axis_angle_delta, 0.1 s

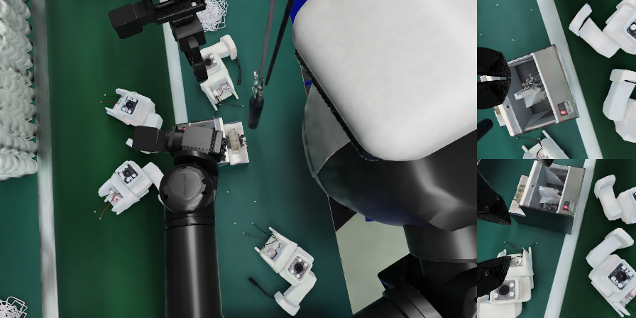R 294 -249 234, -1 23 -97, 25 -94 -23, 45. L 295 -53 179, 0 -13 -99, -30 -95 13, 2. Camera 245 91 894, -3 -16 -99, -99 15 0

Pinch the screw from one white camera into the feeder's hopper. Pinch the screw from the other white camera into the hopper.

right position: 0.2 -1.5 1.2; rotation: 0.53 -0.40 -0.75 0.5; gripper: 4.5
left position: 0.5 -1.1 -0.7; rotation: -0.33 0.50 0.80 0.9; gripper: 0.0
